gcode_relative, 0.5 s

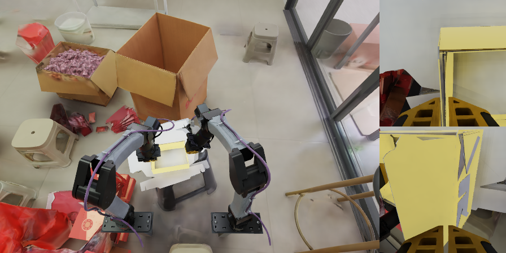R 272 -28 631, -18 51 -84, 15 -83 -54, 0. L 256 146 579, 0 0 -100, 18 -98 0, 3. Camera -113 -43 1435, 54 1 -84, 1 -100 -1

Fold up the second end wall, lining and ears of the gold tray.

T1 G91 G1 X-6.8 Y33.5 Z-24.2 A0.0 B-0.1 C-0.1 S0.0
T2 G91 G1 X0.0 Y0.0 Z0.0 A0.1 B0.0 C0.0 S0.0
